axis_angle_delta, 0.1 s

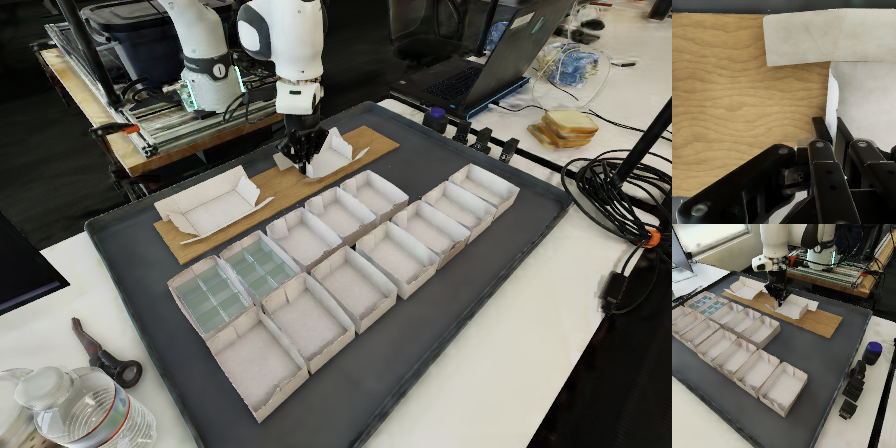R 406 -1 14, -1 -3 -100, -1 100 -3, 8. Camera 919 -362 469, -52 47 -72, 66 75 1

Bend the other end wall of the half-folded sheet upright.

position: -0.5 0.5 0.9; rotation: 0.43 -0.40 -0.81 1.2; gripper: 0.0
